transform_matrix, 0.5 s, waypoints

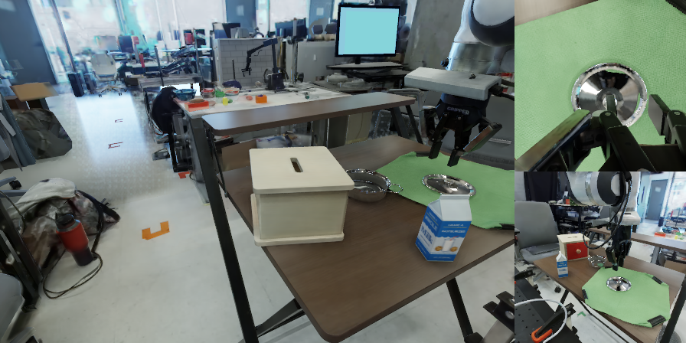R 603 -83 71, 2 -1 -100, 100 9 2, 37. Camera 270 452 300, 84 -30 -46, -35 -94 -2
matrix: -0.090 0.996 0.020 0.603 0.996 0.090 -0.009 -0.083 -0.011 0.019 -1.000 0.071; gripper: 0.037

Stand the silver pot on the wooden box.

matrix: 0.307 0.952 -0.005 0.600 0.952 -0.307 0.005 0.084 0.004 -0.007 -1.000 0.110
